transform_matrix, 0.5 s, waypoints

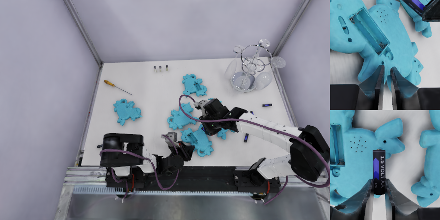R 208 -90 78, 30 33 -90, 60 -80 -9, 13. L 135 -10 46, 80 -52 -29, -21 -71 67, 8. Camera -152 50 934, 48 8 -87, 4 -100 -6
right matrix: 0.740 0.600 0.303 0.208 0.512 -0.795 0.325 -0.090 0.436 -0.086 -0.896 0.078; gripper: 0.013
left matrix: 0.555 -0.212 0.805 0.135 0.480 -0.708 -0.518 -0.010 0.679 0.674 -0.291 0.046; gripper: 0.008

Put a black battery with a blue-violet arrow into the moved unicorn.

right matrix: 0.744 0.573 0.344 0.180 0.498 -0.818 0.287 -0.028 0.446 -0.042 -0.894 0.071; gripper: 0.000
left matrix: 0.570 -0.225 0.790 0.132 0.373 -0.786 -0.493 0.004 0.732 0.575 -0.364 0.020; gripper: 0.009
